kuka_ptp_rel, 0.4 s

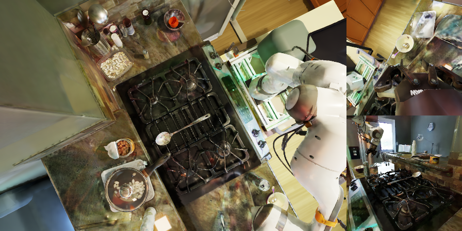R joints 35 23 11 -92 23 106 99, 377 521 187, -41 24 -88, 83 50 -25, 66. Camera 585 -29 1058, -3 -6 -100, -89 45 0

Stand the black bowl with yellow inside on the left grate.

PTP_REL {A1 0.56, A2 3.00, A3 0.49, A4 0.43, A5 2.73, A6 2.31, A7 2.09}
GRIP(66.2)
